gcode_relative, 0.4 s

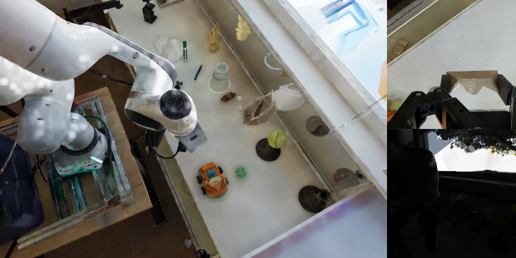R 349 -156 81, 11 15 -98, 52 83 18, 64. Camera 236 -462 877, 17 37 -91, 91 -42 0

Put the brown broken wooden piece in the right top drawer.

G91 G1 X-27.8 Y-38.9 Z-5.1 A1.9 B-4.0 C6.8 S23.5
